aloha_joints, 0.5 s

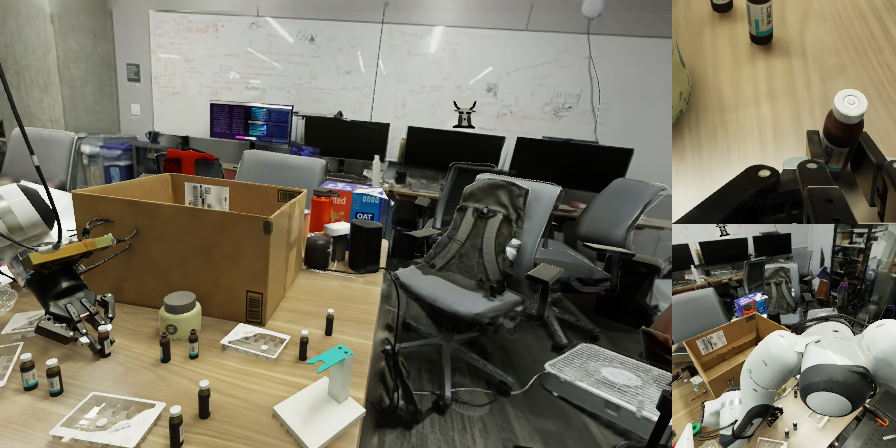R joints 40 60 -2 -85 -30 99 -23, 475 205 26, -15 -78 -60, -98 19 -1, 17. Camera 27 -302 449, 95 17 -27, 20 -97 9
[0.690, 1.054, -0.038, -1.486, -0.528, 1.735, -0.408, 0.21]

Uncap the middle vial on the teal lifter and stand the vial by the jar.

[0.666, 0.817, -0.077, -1.778, -0.581, 1.813, -0.442, 0.00]
